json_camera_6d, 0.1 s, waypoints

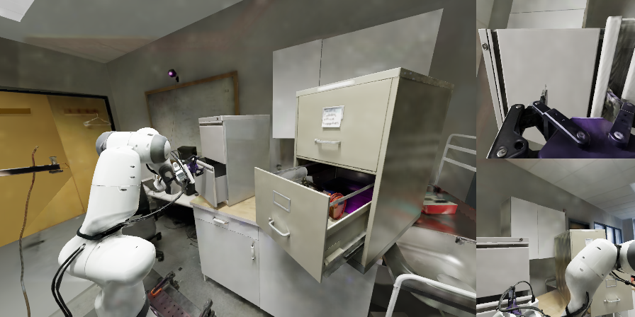R -241 17 1093, 74 -48 47, 30 86 40, 83. Camera 639, -5 -97 -24
{"arm": {"position": [-0.241, 0.017, 1.093], "rotation": [0.596, 0.155, -0.788, 0.304, 0.865, 0.399], "gripper": 0.083}}

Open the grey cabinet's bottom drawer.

{"arm": {"position": [-0.286, -0.006, 1.049], "rotation": [0.601, 0.162, -0.783, 0.305, 0.859, 0.412], "gripper": 0.083}}
